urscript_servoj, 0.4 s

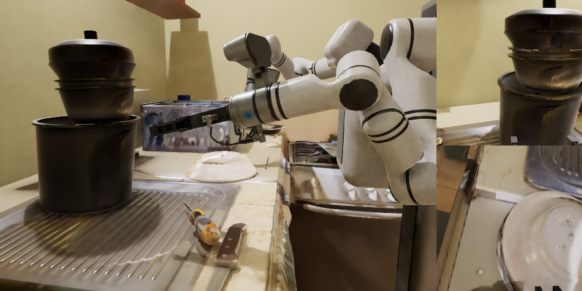R joints 50 70 -96 -99 -90 -93 132, 350 -125 86, 15 38 -91, 96 16 23, 15. L joints -1 -108 43 121 107 75 -152, 430 327 182, 94 -25 -25, -25 -97 1, 62. Camera 213 907 262, 20 -96 -18, -98 -20 -1
servoj([0.8670, 1.2147, -1.6826, -1.7245, -1.5697, -1.6280, 2.3124]) # right
rq_move(192) # right
servoj([-0.0179, -1.8843, 0.7471, 2.1175, 1.8708, 1.3004, -2.6500]) # left
rq_move(0) # left

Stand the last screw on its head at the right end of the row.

servoj([1.2785, 1.3453, -1.8751, -1.3691, -1.6438, -1.7173, 2.2024]) # right
rq_move(190) # right
